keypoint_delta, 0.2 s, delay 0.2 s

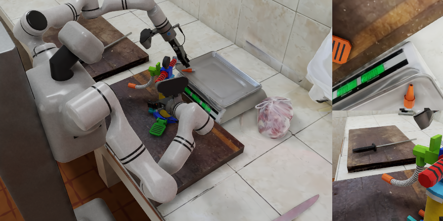R -25 813 926, -36 49 80, 91 0 41, 61. L 90 862 1228, 50 86 -1, 1 0 100, 31. Camera 1010, 0 68 73, 100 0 0

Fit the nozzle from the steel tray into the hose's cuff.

R500500500496500498504500502 L503521499499501495499500504
